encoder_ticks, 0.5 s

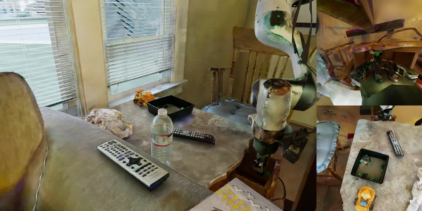R joints -33 70 26 -135 -123 136 115, 251 59 -68, -4 -20 -98, 15 97 -20, 13. Camera 222 786 449, 50 -77 -40, -83 -55 2
1668,2845,2344,514,648,3598,3360,13

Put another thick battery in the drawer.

1675,2923,2320,591,604,3600,3366,0
